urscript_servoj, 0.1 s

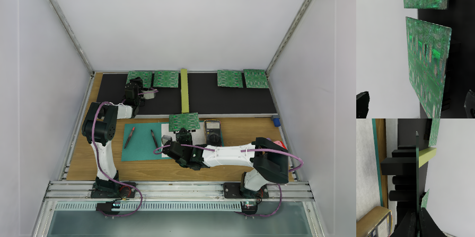R joints 73 90 50 -10 61 -48, 238 -16 157, 92 5 -38, 37 10 92, 2. L joints -11 117 61 35 -9 87, 548 228 106, 94 -2 -35, -35 1 -94, 85. Camera -164 7 950, 51 0 -86, 0 -100 0
servoj([1.2811, 1.5721, 0.8732, -0.1825, 1.0616, -0.8381]) # right
rq_move(248) # right
servoj([-0.1868, 2.0380, 1.0689, 0.6063, -0.1648, 1.5219]) # left
rq_move(9) # left

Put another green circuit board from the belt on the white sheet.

servoj([1.1690, 1.5166, 0.8590, 0.0752, 0.9526, -1.0258]) # right
rq_move(255) # right
rq_move(8) # left
